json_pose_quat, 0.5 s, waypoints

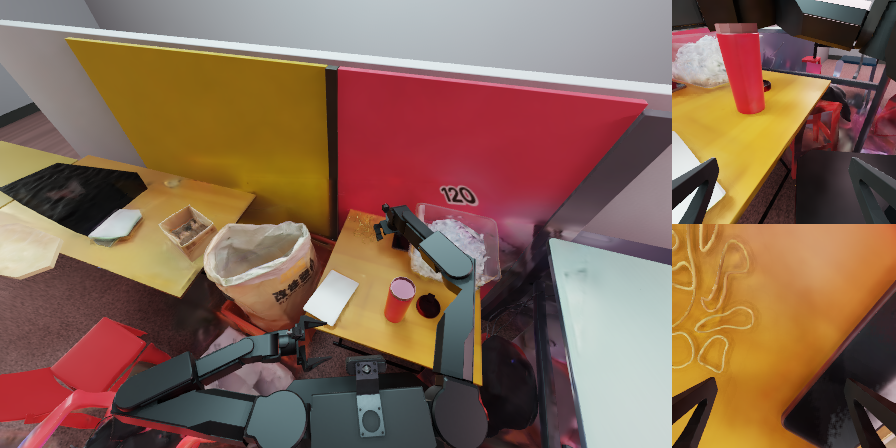R 650 -193 26, 13 8 -99, 22 -97 -5, 99. L 209 95 96, 10 -99 -12, -100 -10 -1, 99. Camera -68 70 942, 66 -3 -75, -6 -100 -1
{"right": {"position": [0.650, -0.193, 0.026], "rotation": [0.033, -0.991, -0.107, -0.069], "gripper": 0.099}, "left": {"position": [0.209, 0.095, 0.096], "rotation": [0.442, 0.554, -0.506, 0.492], "gripper": 0.099}}

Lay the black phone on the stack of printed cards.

{"right": {"position": [0.648, -0.191, 0.016], "rotation": [0.033, -0.991, -0.112, -0.061], "gripper": 0.100}, "left": {"rotation": [0.442, 0.554, -0.506, 0.491], "gripper": 0.100}}
